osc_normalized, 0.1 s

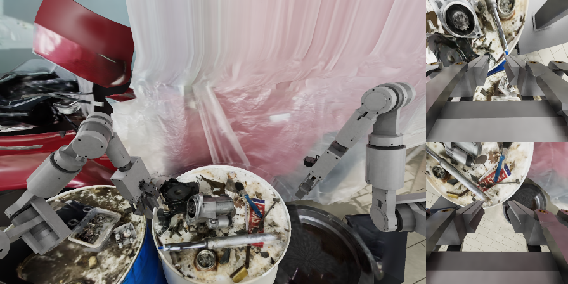R 557 -290 269, 15 16 -98, 71 -70 0, 41. L 526 216 207, 4 -17 -99, -96 26 -8, 27. Base. Camera 102 2 786, 82 1 -58, 1 -100 -1

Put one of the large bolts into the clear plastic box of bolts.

[0.000, 0.000, 0.000, 0.000, 0.000, 0.000, -0.09, 0.000, 0.000, 0.000, 0.000, 0.000, 0.000, 0.29, 0.031, 0.006, -0.005]
